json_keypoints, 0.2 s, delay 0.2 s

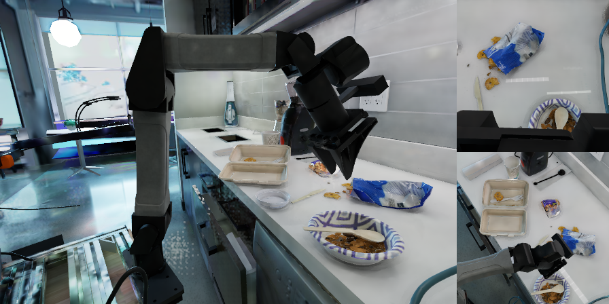R 334 -222 127, 52 -24 -82, -36 -93 5, 40. Camera -103 -444 283, 58 78 -23, 80 -60 -4
{"arm": {"points": [272.1, -193.3, 225.7, 345.2, -194.1, 125.9, 323.7, -250.1, 128.7]}}

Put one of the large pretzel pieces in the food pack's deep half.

{"arm": {"points": [324.6, -175.1, 210.3, 399.2, -151.9, 112.2, 391.9, -224.1, 116.6]}}
